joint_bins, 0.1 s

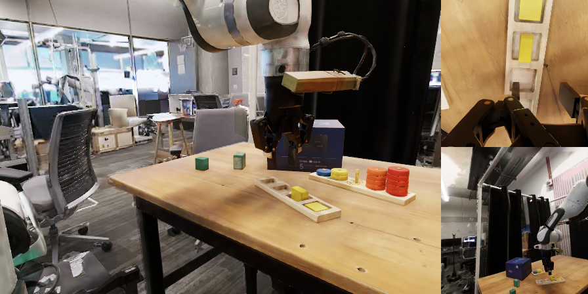R joints -2 0 5 -137 1 138 -75, 498 24 76, 2 1 -100, -97 24 -2, 45. Camera 59 -307 224, 63 75 -21, 76 -65 -3

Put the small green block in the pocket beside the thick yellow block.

133 131 133 132 128 128 135 138
